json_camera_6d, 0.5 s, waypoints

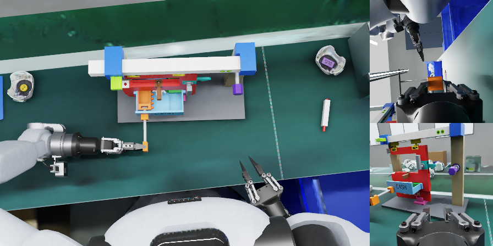R 162 104 1135, -45 -81 37, 89 -43 13, 26. L -116 67 1186, 100 3 0, 0 15 99, 30. Camera 1273, 0 -17 -99
{"right": {"position": [0.162, 0.104, 1.135], "rotation": [-0.055, -0.390, -0.919, 0.893, -0.432, 0.130], "gripper": 0.026}, "left": {"position": [-0.116, 0.067, 1.186], "rotation": [-0.031, 0.989, -0.147, -0.004, 0.147, 0.989], "gripper": 0.030}}

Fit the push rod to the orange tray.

{"right": {"position": [0.162, 0.104, 1.135], "rotation": [-0.056, -0.390, -0.919, 0.893, -0.432, 0.129], "gripper": 0.027}, "left": {"position": [-0.116, 0.072, 1.185], "rotation": [-0.035, 0.988, -0.151, -0.004, 0.151, 0.989], "gripper": 0.000}}
